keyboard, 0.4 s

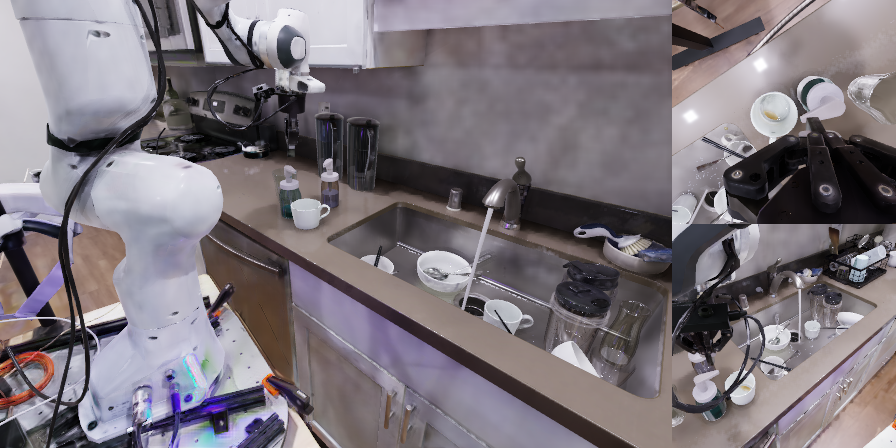R -132 249 931, -9 100 0, -24 -2 97, 0. Camera 468, 0 46 89, 100 1 0

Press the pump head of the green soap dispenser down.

> a11 f2 w13 e3 l2
